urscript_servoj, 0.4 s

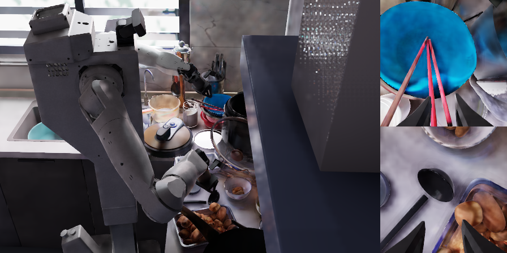R joints -49 -62 91 121 -93 -40 -42, 403 -162 118, 28 16 -95, 56 -83 3, 40. L joints -11 72 -10 -117 113 19 -53, 500 442 236, 56 13 -82, 41 -90 13, 25. Camera 150 -1466 1356, 11 82 -56, 99 -13 0
servoj([-0.8520, -1.0807, 1.5819, 2.1080, -1.6144, -0.7015, -0.7270]) # right
rq_move(142) # right
servoj([-0.1961, 1.2649, -0.1696, -2.0447, 1.9695, 0.3370, -0.9246]) # left
rq_move(184) # left

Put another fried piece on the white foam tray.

servoj([-0.8587, -1.1842, 1.5726, 2.1113, -1.6291, -0.7018, -0.6558]) # right
rq_move(138) # right
rq_move(181) # left
